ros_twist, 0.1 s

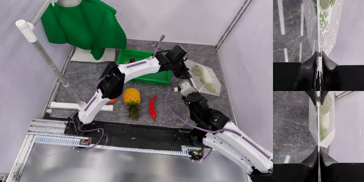R 209 -288 171, 93 -13 -34, 19 -64 75, 2. L 312 -254 173, 29 -72 -63, 18 -61 77, 7. Camera -184 13 837, 49 2 -87, 8 -100 2

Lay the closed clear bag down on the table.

right_twist: {linear: {x: -0.008, y: 0.017, z: -0.008}, angular: {x: 0.00, y: -0.03, z: 0.13}}
right_gripper: {position: 0.000}
left_twist: {linear: {x: 0.123, y: 0.076, z: -0.005}, angular: {x: 0.04, y: -0.02, z: 0.11}}
left_gripper: {position: 0.000}
